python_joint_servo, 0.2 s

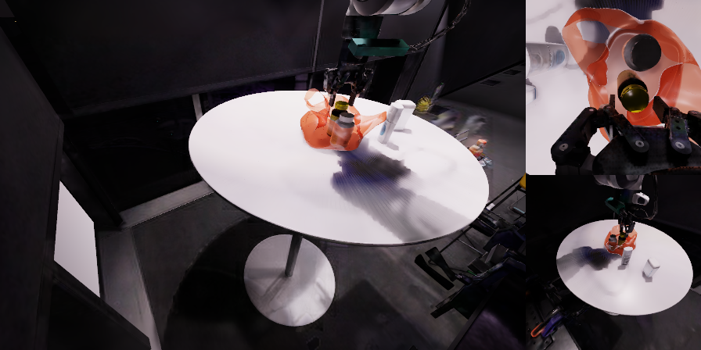R joints -4 41 1 -90 1 128 21, 701 -37 109, 0 0 -100, 40 92 0, 60. Camera 294 520 332, 65 -44 -62, -54 -84 3
arm.servo_j([-0.062, 0.714, 0.017, -1.564, 0.015, 2.242, 0.374])
arm.gripper.move(0.060)

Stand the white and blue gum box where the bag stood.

arm.servo_j([-0.068, 0.697, 0.017, -1.566, 0.015, 2.223, 0.367])
